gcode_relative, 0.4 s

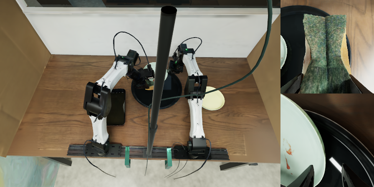R 554 -161 62, 18 35 -92, -2 -93 -36, 32. L 348 7 192, -1 -66 -75, -100 0 2, 49. Camera -196 32 959, 53 2 -85, 3 -100 0

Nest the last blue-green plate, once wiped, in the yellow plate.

T1 G91 G1 X5.4 Y10.8 Z-25.2 A0.0 B-0.2 C0.1 S33.4
T2 G91 G1 X0.0 Y0.0 Z0.0 A0.0 B0.0 C0.0 S44.8
